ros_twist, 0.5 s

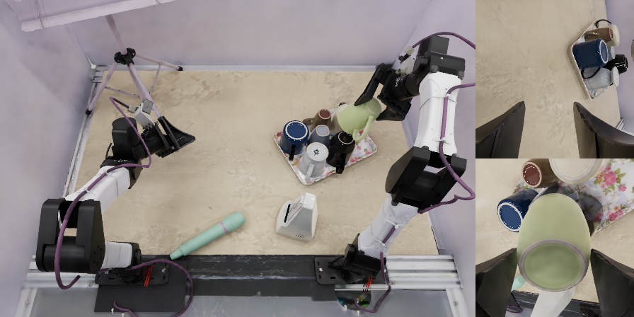R 401 -357 226, 42 26 -87, -34 -85 -41, 73. L 348 166 144, 69 -63 -36, -15 -61 78, 47. Camera -152 18 966, 47 -1 -88, 0 -100 0

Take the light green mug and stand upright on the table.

right_twist: {linear: {x: -0.018, y: 0.111, z: 0.011}, angular: {x: 0.44, y: -0.12, z: 0.07}}
right_gripper: {position: 0.032}
left_twist: {linear: {x: -0.003, y: -0.041, z: 0.021}, angular: {x: -0.23, y: 0.12, z: -0.10}}
left_gripper: {position: 0.047}
